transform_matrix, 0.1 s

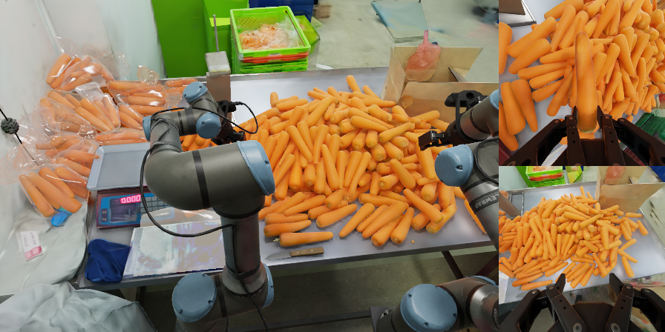R 375 -360 419, 49 0 -87, 2 -100 0, 88. L 567 228 201, 13 -43 -89, -25 -89 38, 39. Camera -358 134 1091, 69 4 -73, 5 -100 0
right matrix: 0.873 0.017 0.487 0.375 0.017 -1.000 0.004 -0.360 0.487 0.005 -0.873 0.419; gripper: 0.088
left matrix: 0.958 -0.253 0.134 0.567 -0.175 -0.888 -0.426 0.228 0.227 0.385 -0.895 0.201; gripper: 0.039

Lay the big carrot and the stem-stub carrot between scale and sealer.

left matrix: 0.939 -0.324 0.116 0.603 -0.252 -0.876 -0.410 0.288 0.234 0.356 -0.905 0.196; gripper: 0.000
